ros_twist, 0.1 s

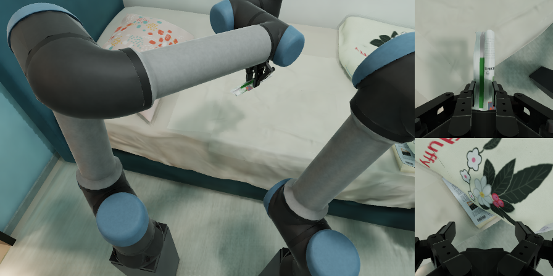R 466 -657 209, 17 -12 -98, -53 -85 1, 85. L 488 -19 297, 0 0 -100, -66 -75 0, 22. Camera -194 1 864, 59 11 -80, 19 -98 0

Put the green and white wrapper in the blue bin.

right_twist: {linear: {x: 0.000, y: 0.000, z: 0.000}, angular: {x: 0.00, y: 0.00, z: 0.00}}
right_gripper: {position: 0.085}
left_twist: {linear: {x: -0.016, y: 0.049, z: 0.028}, angular: {x: 0.02, y: 0.00, z: 0.06}}
left_gripper: {position: 0.000}
